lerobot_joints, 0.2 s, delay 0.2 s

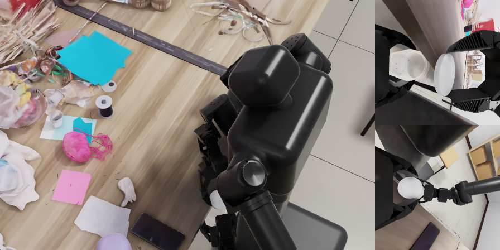R joints -41 -18 85 -130 10 51 72, 85 143 26, -49 42 -77, 65 76 0, 68. L joints 60 30 -5 -105 -3 -30 -20, 108 135 -102, 59 -69 -42, -76 -65 0, 79. Camera -194 878 1675, 26 -48 -84, -88 -48 0
{"right_j1.pos": -41.0, "right_j2.pos": -18.0, "right_j3.pos": 84.9, "right_j4.pos": -130.2, "right_j5.pos": 10.3, "right_j6.pos": 51.0, "right_j7.pos": 72.1, "right_grip.pos": 73, "left_j1.pos": 60.3, "left_j2.pos": 29.5, "left_j3.pos": -5.1, "left_j4.pos": -104.9, "left_j5.pos": -2.8, "left_j6.pos": -29.8, "left_j7.pos": -19.9, "left_grip.pos": 83}

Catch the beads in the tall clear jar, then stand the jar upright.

{"right_j1.pos": -41.2, "right_j2.pos": -27.4, "right_j3.pos": 79.4, "right_j4.pos": -132.7, "right_j5.pos": 7.3, "right_j6.pos": 45.1, "right_j7.pos": 73.2, "right_grip.pos": 67, "left_j1.pos": 65.4, "left_j2.pos": 29.8, "left_j3.pos": -3.6, "left_j4.pos": -103.3, "left_j5.pos": -4.0, "left_j6.pos": -35.4, "left_j7.pos": -18.1, "left_grip.pos": 67}
